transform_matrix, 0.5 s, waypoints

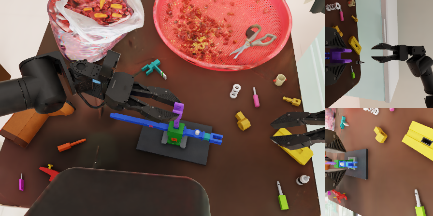R 351 -312 179, 10 69 -71, -99 14 0, 32. L 380 -49 204, -14 -95 -26, -99 15 0, 28. Camera 73 -45 819, 45 4 -89, 9 -100 0
right matrix: -0.095 -0.991 0.096 0.351 -0.708 0.135 0.694 -0.312 -0.700 -0.002 -0.714 0.179; gripper: 0.032
left matrix: -0.043 -0.989 -0.139 0.380 -0.259 0.145 -0.955 -0.049 0.965 -0.005 -0.262 0.204; gripper: 0.028

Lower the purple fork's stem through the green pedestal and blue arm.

right gripper: 0.033
left matrix: -0.039 -0.989 -0.141 0.378 -0.261 0.146 -0.954 -0.049 0.965 0.000 -0.264 0.193; gripper: 0.016
